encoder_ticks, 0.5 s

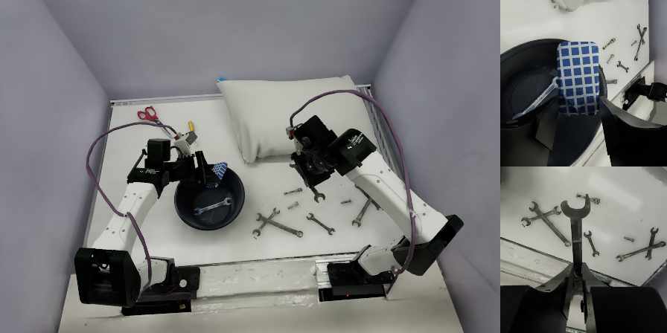R joints 38 85 96 -80 5 10, 225 -130 245, 33 15 -93, 47 -88 2, 12. L joints -7 73 53 -31 39 -17, 281 161 161, 41 -68 -61, -23 -72 65, 53. Camera -111 41 969, 47 -1 -88, -3 -100 -1
2486,3016,3140,1142,2102,2161,12,1970,2879,2654,1692,2487,1858,53

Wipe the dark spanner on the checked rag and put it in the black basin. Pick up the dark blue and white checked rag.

2490,3013,3181,1103,2076,2132,0,1835,2837,2572,1887,2502,1623,12
